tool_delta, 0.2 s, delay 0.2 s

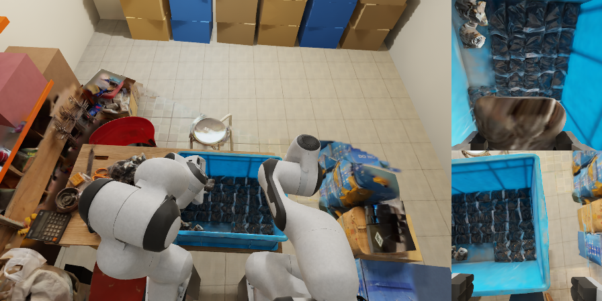R 253 903 422, -2 100 0, 99 2 -16, 78. L -64 1063 484, 44 89 8, 3 -11 99, 46. Camera 1382, 2 85 53, 100 -3 0

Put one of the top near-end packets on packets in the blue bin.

L502495657506502501494
